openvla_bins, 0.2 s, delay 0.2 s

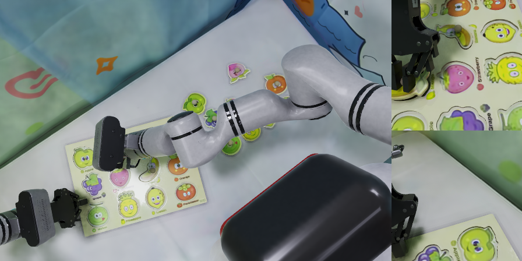R -210 48 834, -62 12 78, 3 -98 18, 11. L -268 168 831, 46 -7 88, 20 98 -3, 0. Camera 864, 0 -17 -99

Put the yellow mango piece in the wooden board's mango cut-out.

128 129 131 127 128 129 0 128 128 128 128 128 128 0
